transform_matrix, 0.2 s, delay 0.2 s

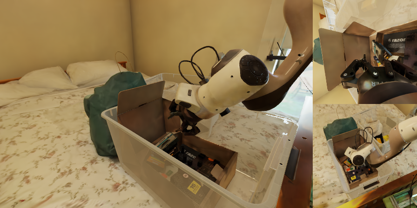R 497 402 126, 68 -12 -72, -73 1 -69, 53. Camera 168 783 441, 68 -60 -42, -66 -75 -1
matrix: -0.090 -0.726 0.682 0.497 -0.993 0.014 -0.117 0.402 0.075 -0.688 -0.722 0.126; gripper: 0.053

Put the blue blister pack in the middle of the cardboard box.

matrix: 0.093 -0.685 0.722 0.472 -0.957 -0.261 -0.124 0.393 0.274 -0.680 -0.680 0.094; gripper: 0.054
